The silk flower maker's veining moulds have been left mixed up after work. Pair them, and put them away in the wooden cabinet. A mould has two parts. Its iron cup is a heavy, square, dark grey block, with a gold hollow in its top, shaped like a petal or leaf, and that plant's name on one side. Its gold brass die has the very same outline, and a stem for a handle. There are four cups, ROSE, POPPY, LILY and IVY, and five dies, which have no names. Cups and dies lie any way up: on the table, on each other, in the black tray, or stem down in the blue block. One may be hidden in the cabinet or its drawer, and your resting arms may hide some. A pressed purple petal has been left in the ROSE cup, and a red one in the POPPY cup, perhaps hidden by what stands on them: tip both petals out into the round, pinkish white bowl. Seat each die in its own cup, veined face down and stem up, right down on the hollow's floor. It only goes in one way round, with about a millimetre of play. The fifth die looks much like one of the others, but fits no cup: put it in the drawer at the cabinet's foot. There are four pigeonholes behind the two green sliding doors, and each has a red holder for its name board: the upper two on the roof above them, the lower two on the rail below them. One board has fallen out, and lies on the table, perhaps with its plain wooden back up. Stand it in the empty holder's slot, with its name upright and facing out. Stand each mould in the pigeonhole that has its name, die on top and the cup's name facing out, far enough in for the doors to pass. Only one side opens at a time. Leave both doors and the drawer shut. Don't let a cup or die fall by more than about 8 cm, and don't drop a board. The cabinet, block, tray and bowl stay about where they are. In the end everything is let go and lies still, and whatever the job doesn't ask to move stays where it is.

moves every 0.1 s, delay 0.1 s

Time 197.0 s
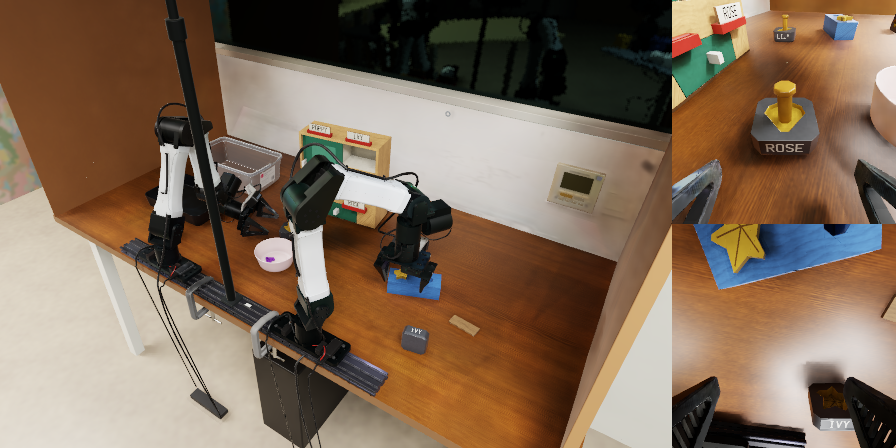C535 R539701470499600502590502457090 L447717563593529477476500403092

R521506461481495503500
R519505463481495504500
R518506464481496505500
R516506468481496505500
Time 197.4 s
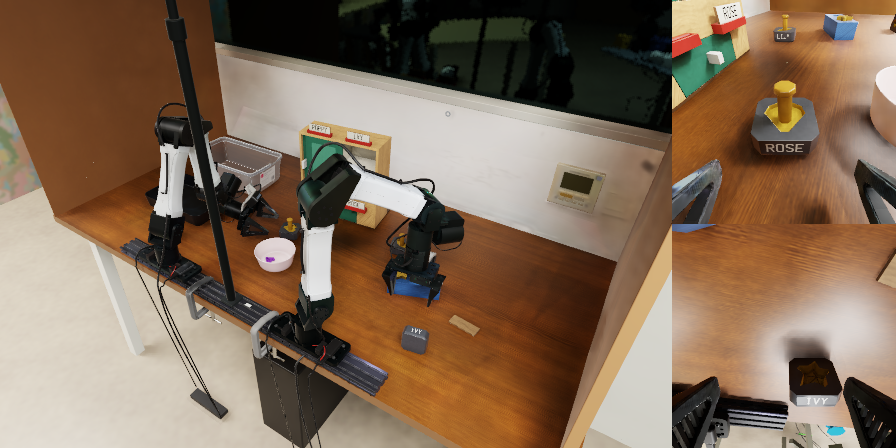C535 R542703460493599486591501459090 L447717563593529477476500403092

R515505472482496504500
R514504475484496504500
R513503477486497503500
R512501480488497502500
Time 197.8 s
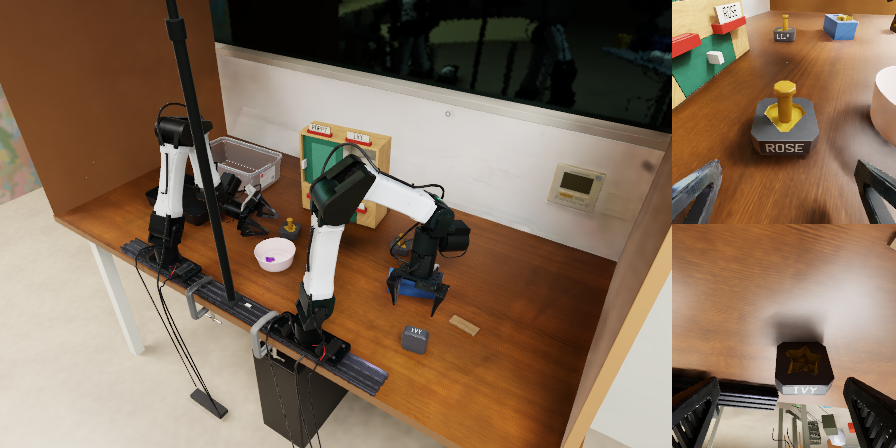C535 R543705455488595473592501460090 L447717563593529477476500403092

R511502481487497503500
R511503482486497504500
R511504484487497504500
R510503486488497503500
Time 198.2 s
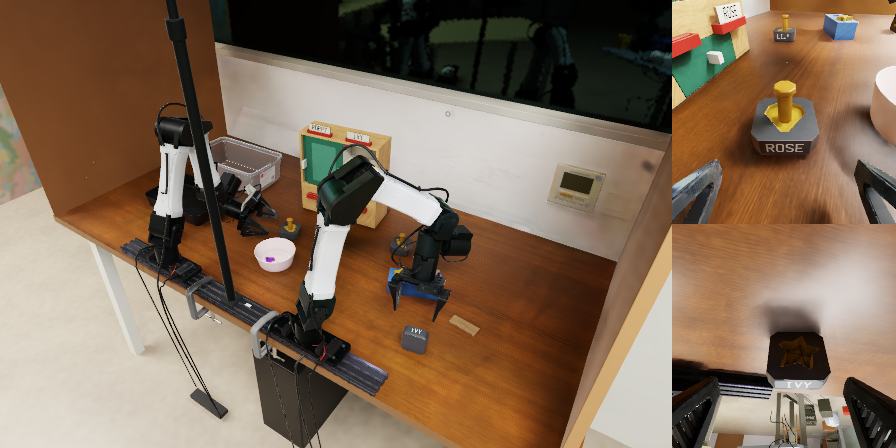C535 R544707451483592464592502462090 L447717563593529477476500403092

R510502488488498502500
R510501490490498501500
R510501492492498501500
R510500493494498500500
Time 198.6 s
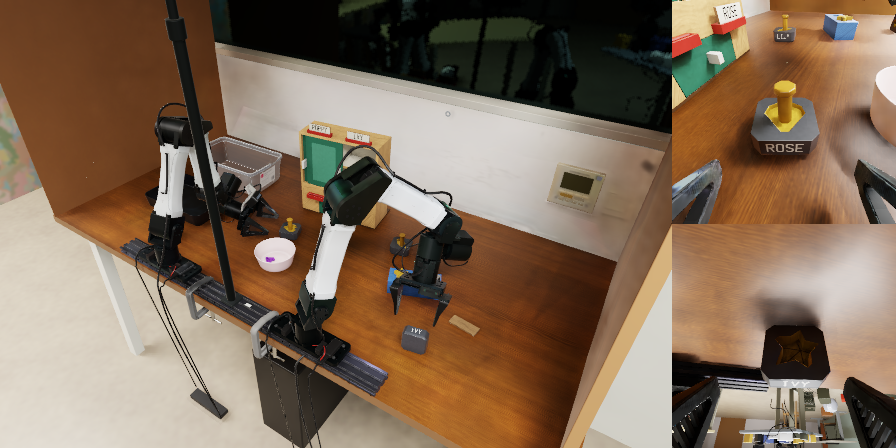C535 R544708450481589459592502461090 L447717563593529477476500403092

R510500494494498500500
R510500494495498500500
R510500494495498500500
R507500495496498500500
